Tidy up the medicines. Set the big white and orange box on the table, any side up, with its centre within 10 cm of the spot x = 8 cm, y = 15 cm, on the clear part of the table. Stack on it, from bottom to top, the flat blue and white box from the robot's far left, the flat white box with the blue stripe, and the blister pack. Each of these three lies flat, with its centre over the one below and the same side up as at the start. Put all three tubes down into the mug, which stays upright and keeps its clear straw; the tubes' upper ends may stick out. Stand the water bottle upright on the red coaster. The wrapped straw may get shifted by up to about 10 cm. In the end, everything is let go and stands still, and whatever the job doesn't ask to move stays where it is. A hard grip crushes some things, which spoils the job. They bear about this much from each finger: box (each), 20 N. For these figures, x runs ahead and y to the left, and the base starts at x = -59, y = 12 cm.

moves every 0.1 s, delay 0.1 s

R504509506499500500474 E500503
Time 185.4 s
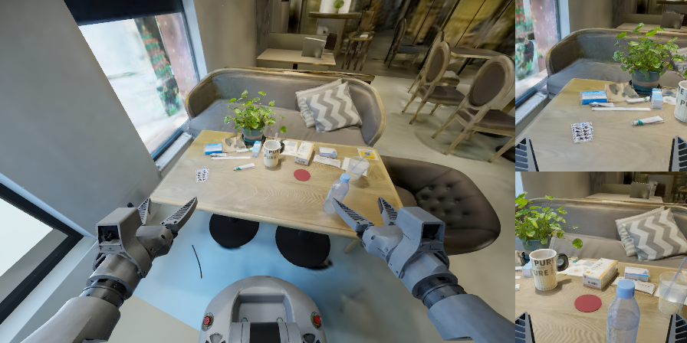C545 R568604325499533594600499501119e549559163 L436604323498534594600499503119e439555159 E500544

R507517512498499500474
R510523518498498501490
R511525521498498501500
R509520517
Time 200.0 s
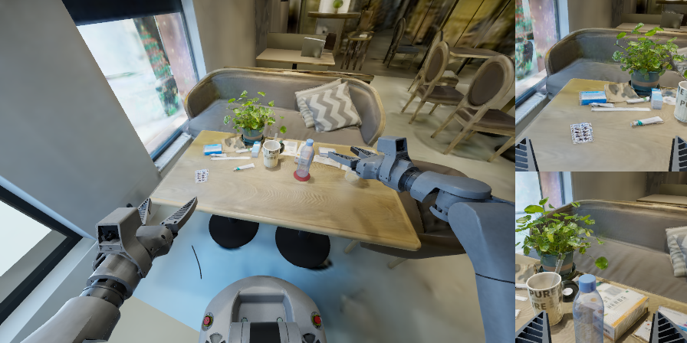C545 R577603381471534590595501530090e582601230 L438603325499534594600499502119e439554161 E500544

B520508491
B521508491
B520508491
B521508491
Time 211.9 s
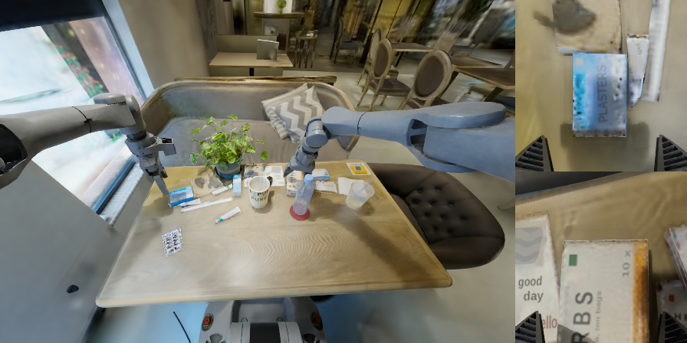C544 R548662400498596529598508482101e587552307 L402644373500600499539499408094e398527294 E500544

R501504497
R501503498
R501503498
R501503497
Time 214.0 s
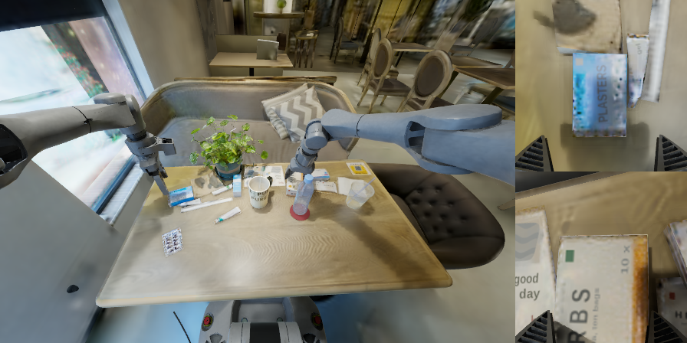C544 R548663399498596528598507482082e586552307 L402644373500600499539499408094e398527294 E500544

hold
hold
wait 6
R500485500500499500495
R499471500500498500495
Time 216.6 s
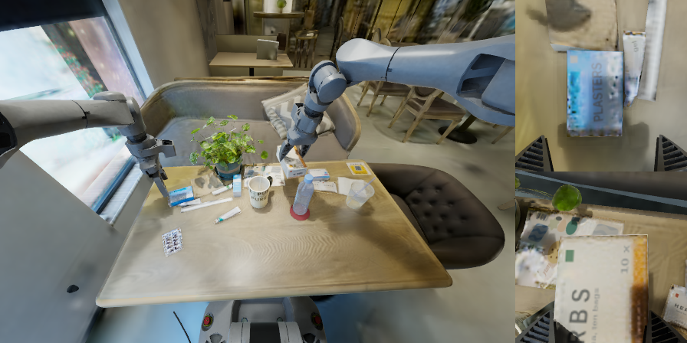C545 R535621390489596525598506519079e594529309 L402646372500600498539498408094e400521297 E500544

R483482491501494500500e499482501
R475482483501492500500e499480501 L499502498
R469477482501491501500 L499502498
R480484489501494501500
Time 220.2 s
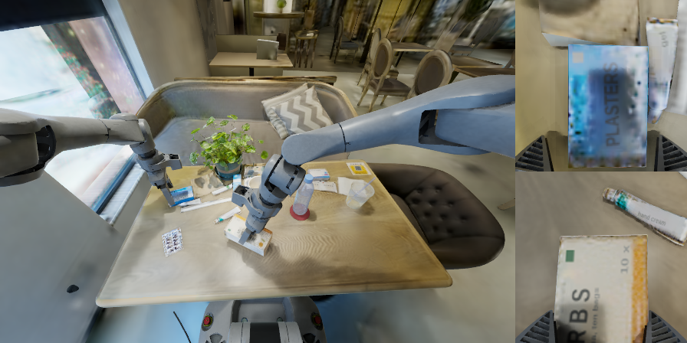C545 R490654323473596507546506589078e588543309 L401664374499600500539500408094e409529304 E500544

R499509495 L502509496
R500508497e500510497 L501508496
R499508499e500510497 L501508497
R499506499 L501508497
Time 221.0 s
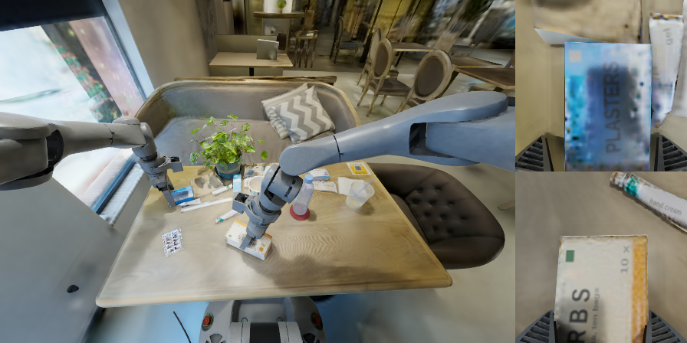C545 R490662322473596506543507590078e587548308 L401667374499600500539500408094e411531305 E500544

R497503499 L502506497
R497501500 L502505497
R498500500 L501504497
L501504497
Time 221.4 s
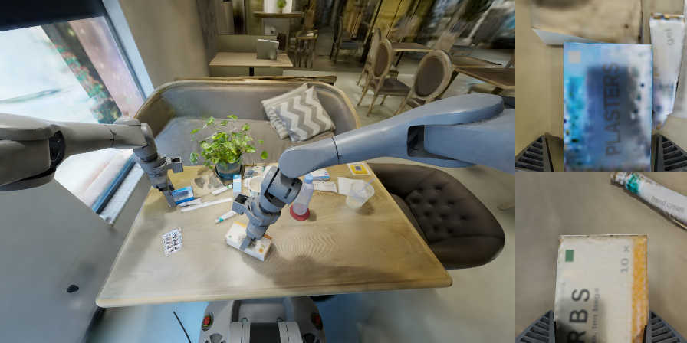C545 R490663322473596506543507590078e586549308 L402668374499600500539500408094e411532305 E500544

R498499500 L501504497
R498499500 L501504497
L499503497
L500501498
L500501499
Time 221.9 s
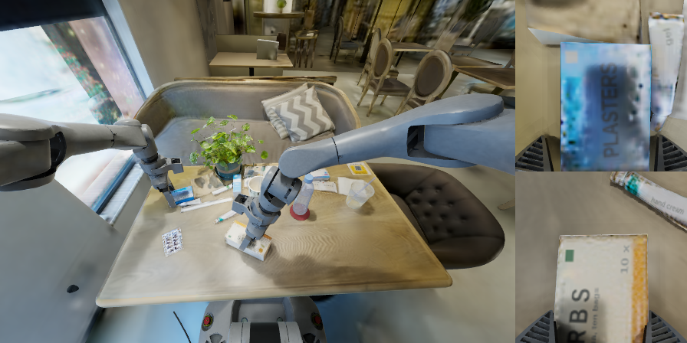C545 R490663322473596506544507590078e586549308 L402669374500600500539500408094e411532305 E500544

hold
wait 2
L500500500500501501495
L500500500500501501495
L500499501500500500494
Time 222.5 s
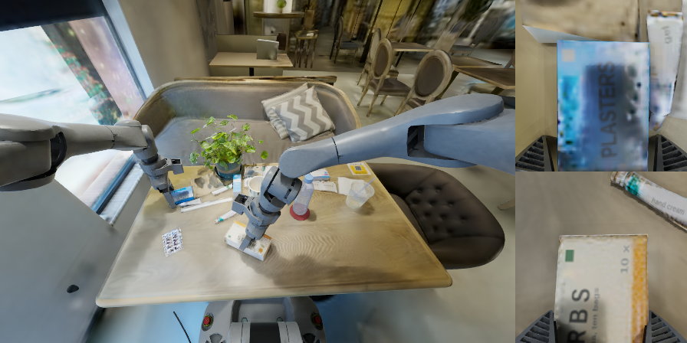C545 R490663322473596506544507590078e586549308 L402669373499600499539499408091e411532305 E500544

L499498501500500500494
L500499501500500500494
L500499501500500500494
L500499500500500500494
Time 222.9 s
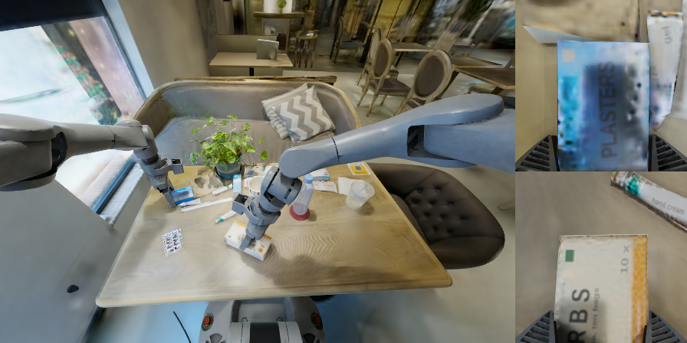C545 R490663322473596506543507590078e586549308 L402669373499600499539499408082e411532305 E500544

L500499500500500500494
L500499500500500500494
L500499500500500500494
hold
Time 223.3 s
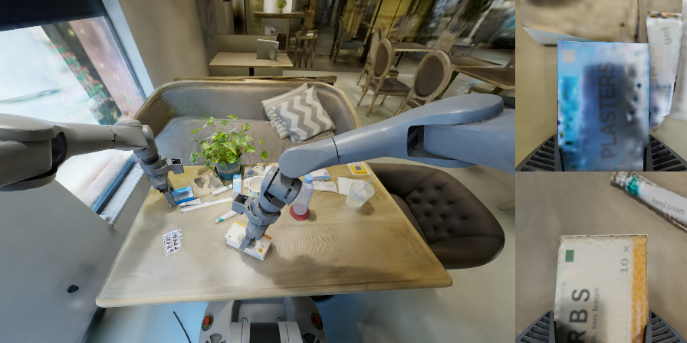C545 R490663322473596506543507590078e586549308 L402669373499600499539499408073e411532305 E500544

hold
hold
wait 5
R500500500500499500518 L499500501500500500495
R500500500500499500518 L499500501500500500508
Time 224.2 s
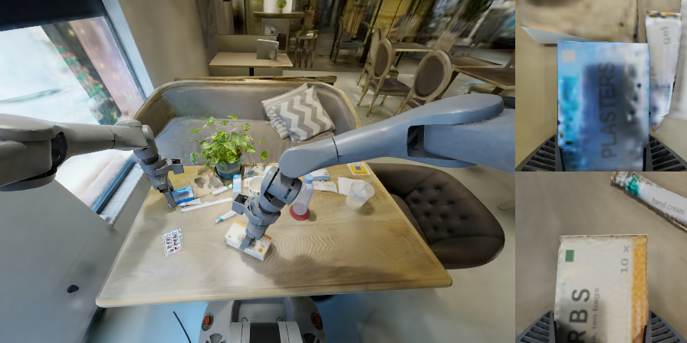C545 R490663321472596505543507590082e587549308 L402669373499600499539499408073e411532305 E500544

R501500501501500500510
hold
hold
hold
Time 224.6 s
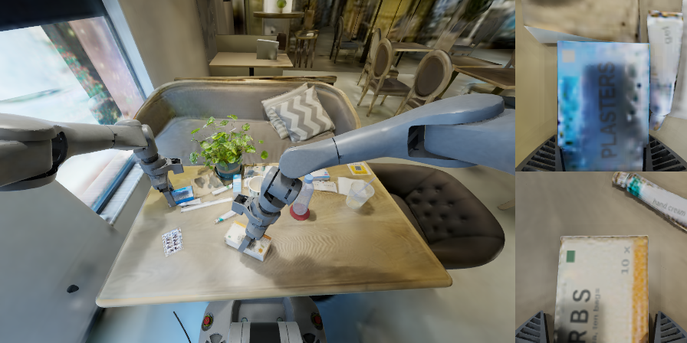C545 R490663321472596506543507590094e587549308 L402669374499600499539499408073e411532305 E500544

R502487500 L501492499
R503474500 L501484499
R516464501500500499500 L503476498501503501500
R530461501500500498500 L507472496501505501500
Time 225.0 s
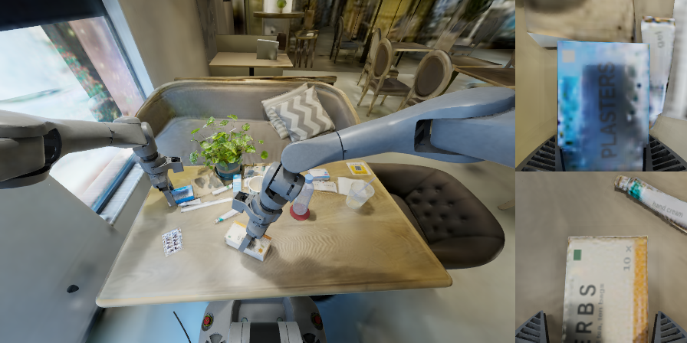C545 R491657320473596505543508590094e589546308 L403666372499600498537499407073e410529304 E500544

R536469503501500498500 L513476495501505500500
R535478504501501498500e527490488 L516483493501505500500
R534482502e525494486 L517487490500506500500
R521490500500501499500 L509491495501504500500
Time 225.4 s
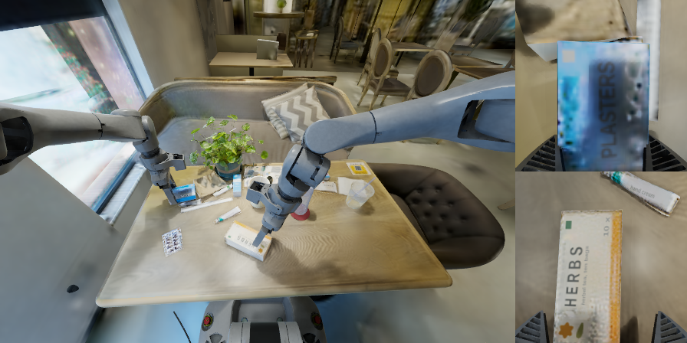C545 R505646320475597505544507590094e599538305 L409658369499600499530499405073e404522301 E500544

R522490502501500498500 L511492495501503500500
R529488502 L515493491500505500500
R535486502500500498500 L519492490500506500500
R523491502 L511494494501503500500
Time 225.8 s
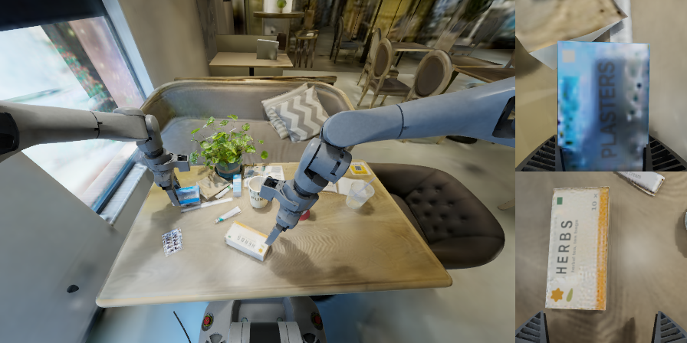C545 R515643320477597505544506590094e607536300 L415656365499600499523499403073e402520299 E500544

R523491504500501498500 L511495494501503500500
R531489503 L515495491501505501500
R537488504500501498500 L520495489501506501500
R523492503 L512496494500504500500
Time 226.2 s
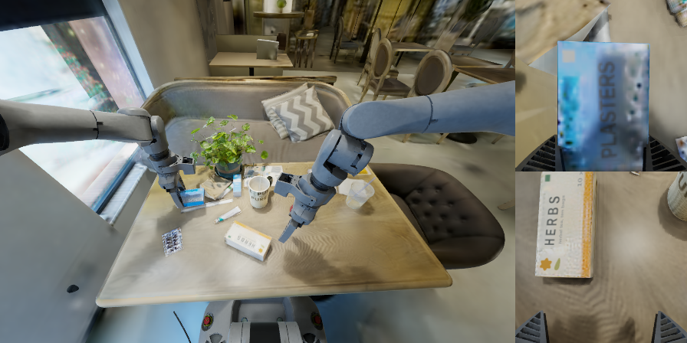C545 R526639320479598504545506589094e613533295 L422655361499600499517499401073e400518297 E500544

R522491504501500498500 L511496494500504500500e496502496
R529488505 L516496491500505500500e496501496
R535486506500501498500 L521501482499505500500
R522490505e510488488 L512502487499503500500
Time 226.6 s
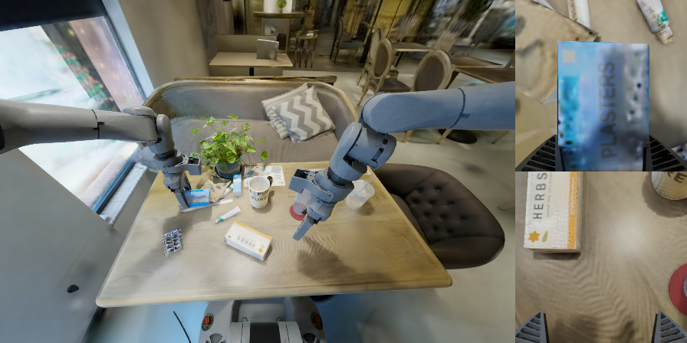C545 R537636321482598503545505589094e619531289 L429652359499600500510500400073e399517296 E500544

R521490507e509487488 L511499490500503500500
R527486510502500499500 L516498489500505500500
R534486509 L520497488500506500500
R522492504500501498500 L512497494501504501500
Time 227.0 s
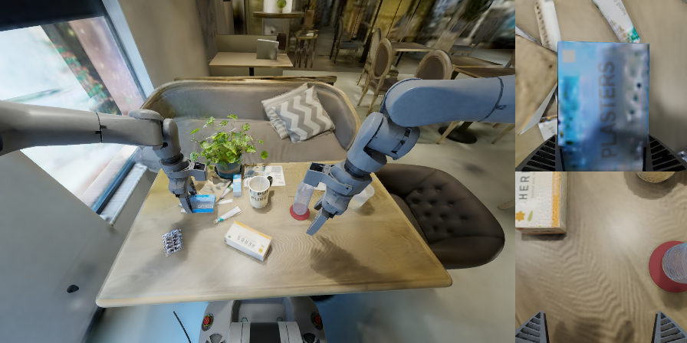C545 R546633323483598504546504589094e623528284 L434653354499600499505499400073e399517296 E500544

R522492504e506490490 L512497494501504501500
R530489507500500498500e508489485 L517496491501505500500
R532483515 L521496489500506500500
R520490507 L512497494500504500500
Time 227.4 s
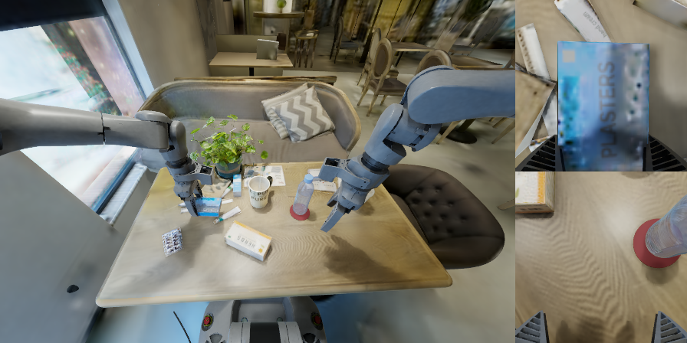C545 R557630325486599503546504589094e626525278 L441652350499600499498499400073e400517296 E500544

R521491505500501499500 L512497493501504500500e500502500
R529489507500501498500e505490487 L517497489501505500500
R534487510500501498500e505489485 L521499484499506500500
R518485517 L512502489499504501500
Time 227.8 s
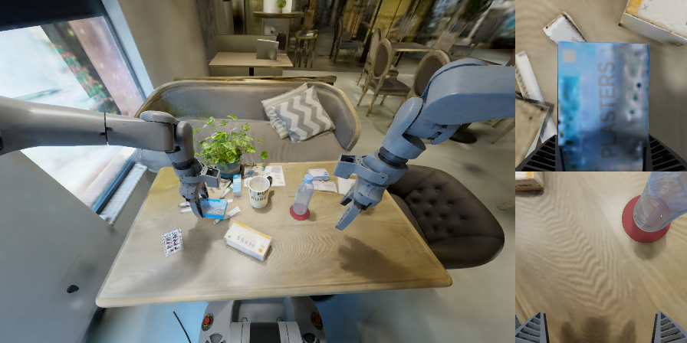C545 R570627326488599501546505589094e629523272 L448650347499600500490500400073e400516297 E500544

R518488513502501499500 L513501489499504501500
R528489511 L517500486500505500500
R532487513501501499500 L521500484500506500500
R518490511e501489494 L513500490500504500500
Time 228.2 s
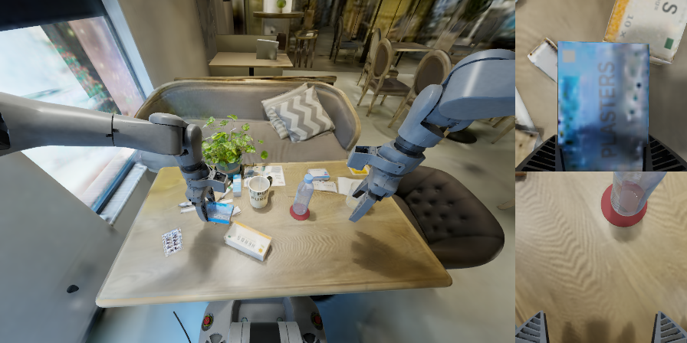C545 R581623330491600502547503588094e631522267 L455649343499600500484500401073e402516299 E500544

R518490511501501499500e500486496 L513500490500504500500
R527483520 L518499488500505500500
R532485519501500498500 L522499486500506500500
R519490512 L514500491500504500500
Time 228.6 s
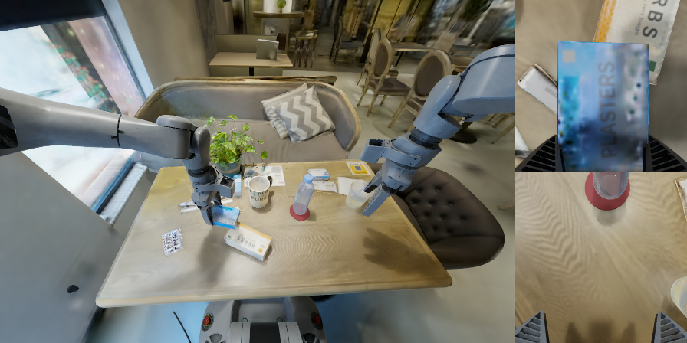C545 R591620334492600501547503588094e632519264 L462649339499600501477500403073e404516301 E500544

R520491512 L513500489499504500500e504506503
R528492513501501499500 L518500486499505500500e506507505
R532489517501501498500e499485500 L521502481499506500500
R519492511e499483502 L513502487499504500500
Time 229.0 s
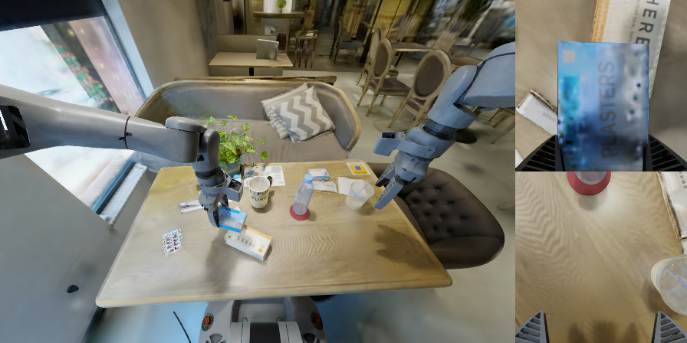C545 R601618337494600501548502588094e632517263 L468648336499600501471500404073e407517302 E500544

R520489517 L512501490499503500500
R528492517501500498500 L515500489500504500500
R533493517 L518500485499505500500
R519496509 L511501489499503500500
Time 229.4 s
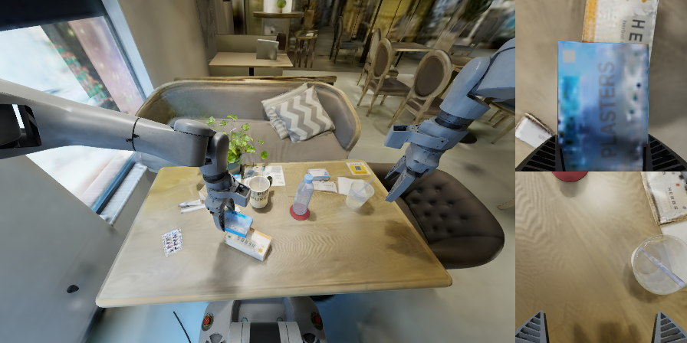C545 R611615343496600501548501588094e631513264 L474647332499600501465501406073e410517305 E500544

R517500508500501499500 L510501490499503500500
R519501510e497492508 L511501488499503500500
R520500511500500498500e497491508 L511501488499503500500
R516498510 L509501490
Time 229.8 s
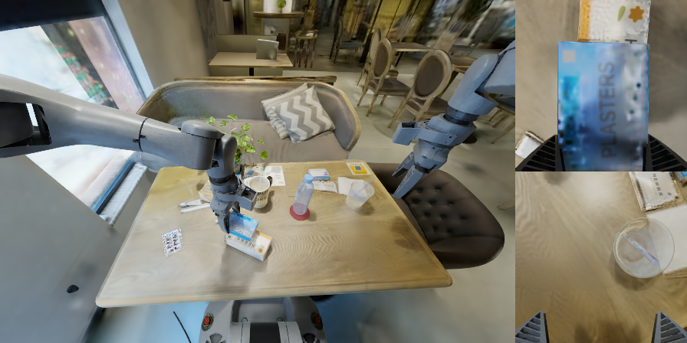C545 R618615346497600501549501587094e631511266 L478647330499600501461501408073e412518306 E500544

R508499506 L505502492
R506500506 L504502492499502500500
R507501506 L505502492
R507502506 L505502492
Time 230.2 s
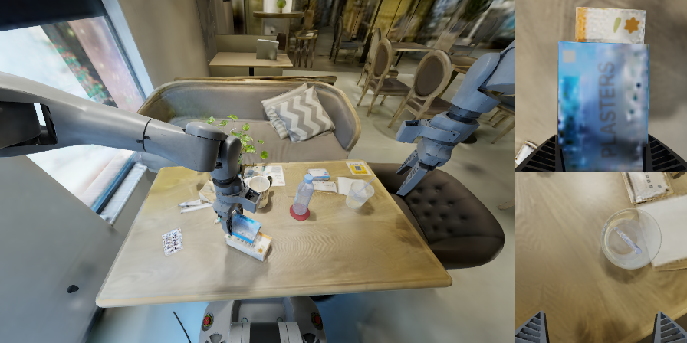C545 R623615349498600501549500587094e630510268 L481646328499600501459501409073e414518307 E500544

R505501505 L504501493
R504501504500500499500 L504501493499501500500
R504500505 L503502493
R504500505 L503502493
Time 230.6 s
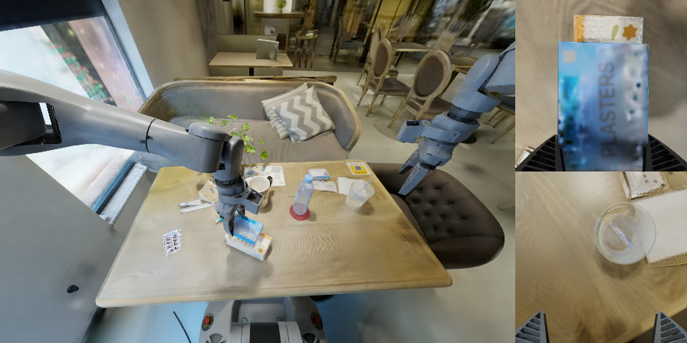C545 R626616350499600501549500587094e629511269 L483646327499600501458501409073e415518308 E500544

R503501505 L503502493499501500500
R501500503 L502502494
R499500502 L501502494
R499499502 L500502495
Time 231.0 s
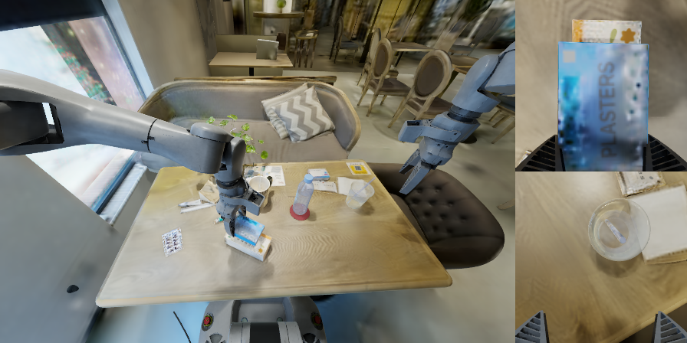C545 R628616351500600501549499587094e629511270 L483646327499600501457501410072e416518308 E500544

R498499502 L500502495
R498499502 L500502495
R498499502 L500502495
L500502496
L500501497
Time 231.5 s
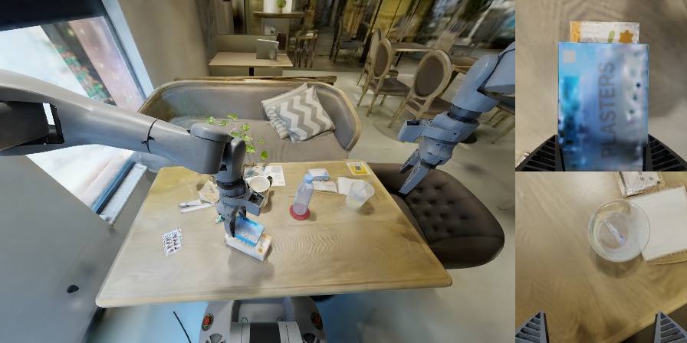C545 R627616351499600501549499587094e629511270 L484646326499600501457500410072e416518308 E500545

hold
hold
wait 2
L500507499
L501513499
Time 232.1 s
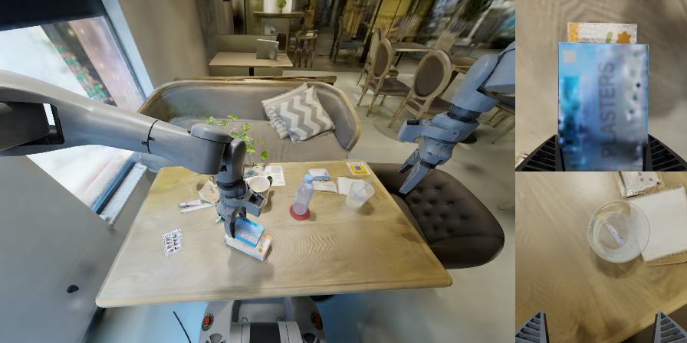C545 R627616352499600501549499587094e629511270 L484647326499600500457500410072e416518308 E500545

L501514500
L502511501
L502506502
L501505503
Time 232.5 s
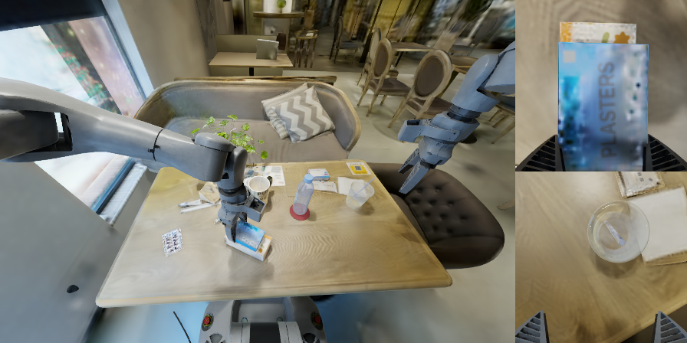C545 R627616352499600501549499587094e629511270 L484652324499600500457499410072e417522309 E500545

L500505504
L500505503
L500505504
L501506504
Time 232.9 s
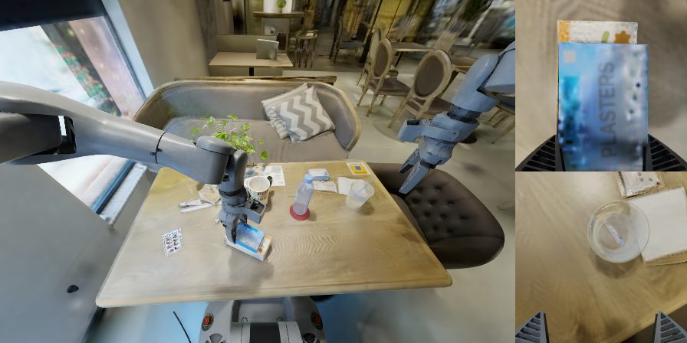C545 R627616352499600501549499587094e629511270 L484654324499600499457499410072e418523309 E500545

L501505503
L500503503
L500501503
L500500504
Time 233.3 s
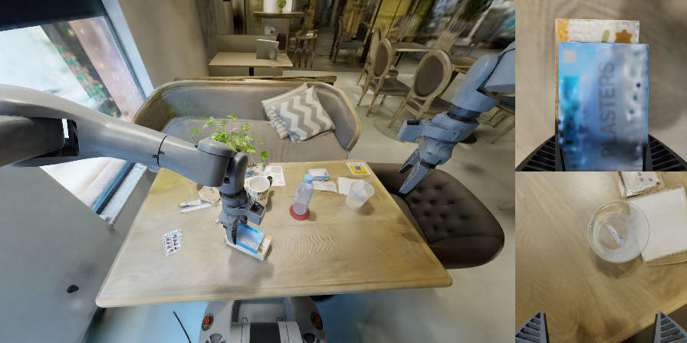C545 R627616352499600501549499587094e629511270 L484655324499600499457499410072e418524309 E500545

L500500504
L500500504
L500500504
L500500502
hold
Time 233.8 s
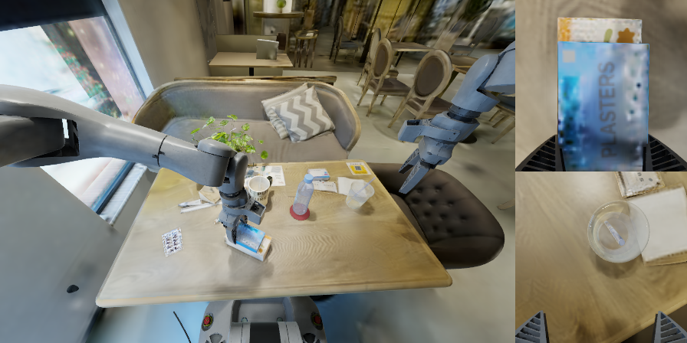C545 R627616352499600501549499587094e629511270 L484656325499600500457500410072e418524309 E500545

hold
hold
L500500501500500500518
L500500501500500500518
L500499500500500500510
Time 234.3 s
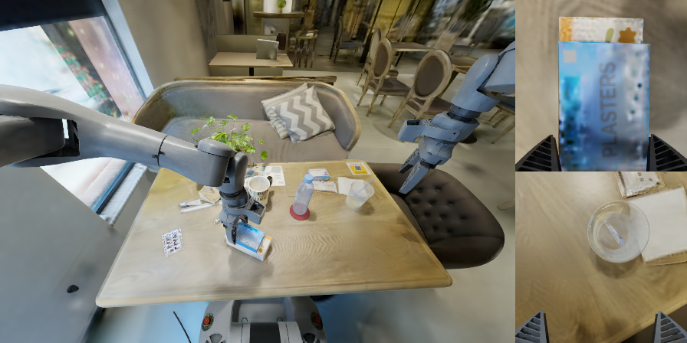C545 R627616352499600501549499587094e629511270 L484656325499600500457500410084e418524309 E500545

hold
hold
hold
L500487500
L499474500
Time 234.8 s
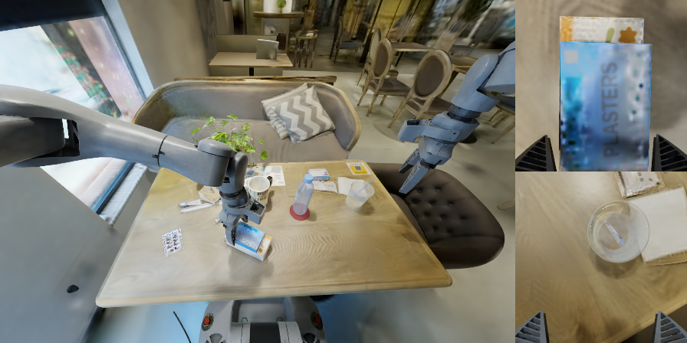C545 R627616352499600501549499587094e629511270 L484655324499600500457499410089e417524309 E500545

L486466510500495498500
L473466517499490495500
L468478521498489494500
L467489521499490494500
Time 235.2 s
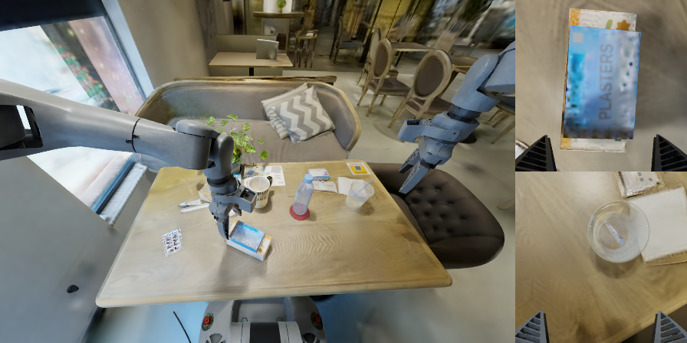C545 R627616352499600501549499587094e629511270 L478645327503600498463499407089e408518303 E500545

L467494519499490495500
L466497518499490495500
L466498519499490495500
L466499519499490495500
